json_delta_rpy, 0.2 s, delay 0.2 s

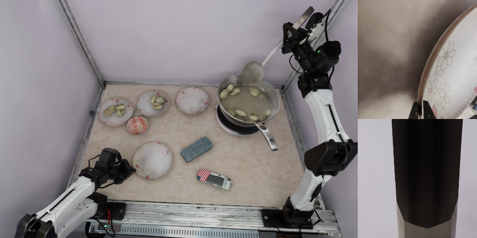R 576 -320 529, 86 40 31, 44 -90 -6, 9. L 174 285 35, 34 -47 -81, 49 -65 58, 3. Camera -127 42 965, 54 4 -84, 5 -100 -1

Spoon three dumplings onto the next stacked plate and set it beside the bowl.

{"right": {"grip": 0.00}, "left": {"position": {"x": 1.1, "y": 0.1, "z": 0.0}, "rotation": {"roll": -0.1, "pitch": -0.1, "yaw": -0.2}, "grip": 0.25}}
